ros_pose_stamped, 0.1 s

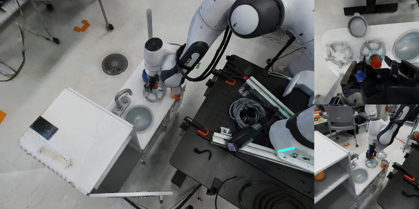R 606 -4 75, 0 0 -100, 1 100 0, 72. Camera 296 435 1062, 22 -33 -92, -83 -56 0
pose: {position: {x: 0.6062, y: -0.0035, z: 0.0752}, orientation: {x: -0.005, y: -1.000, z: 0.001, w: 0.001}}
gripper: {position: 0.0719}

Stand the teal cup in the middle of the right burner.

pose: {position: {x: 0.6061, y: -0.0035, z: 0.0752}, orientation: {x: -0.006, y: -1.000, z: 0.001, w: 0.002}}
gripper: {position: 0.0673}
